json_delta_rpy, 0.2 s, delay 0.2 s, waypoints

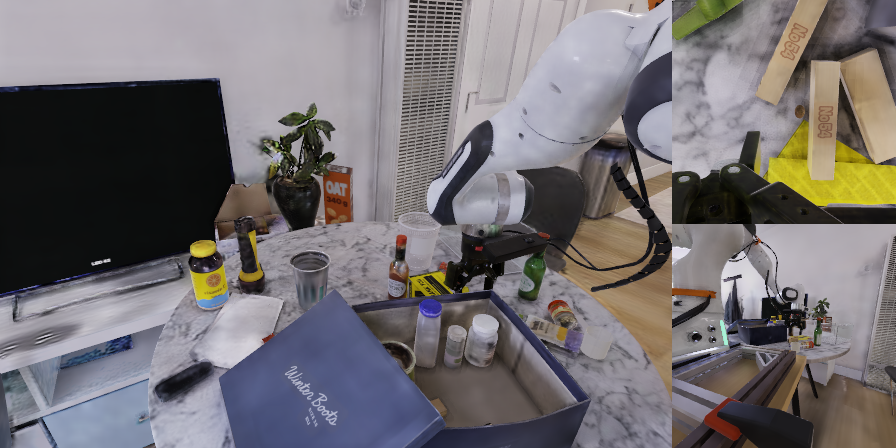R 547 -137 46, -8 3 -100, 34 94 1, 88. Camera 254 579 577, 65 -62 -43, -69 -72 0

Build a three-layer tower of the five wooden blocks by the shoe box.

{"arm": {"position": {"x": -2.4, "y": -0.7, "z": 2.5}, "rotation": {"roll": 0.0, "pitch": 0.1, "yaw": 0.5}}}
